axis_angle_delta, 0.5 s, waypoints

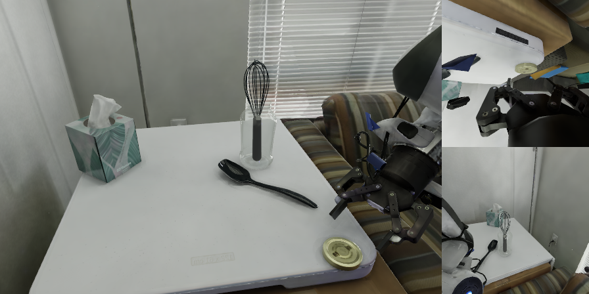R 435 61 46, 14 79 -59, -98 18 0, 87. Camera 316 465 432, 65 -57 -51, -67 -74 -1

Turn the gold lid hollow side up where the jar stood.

position: 0.2 0.6 -0.7; rotation: 0.58 0.50 -0.64 0.6; gripper: 8.7
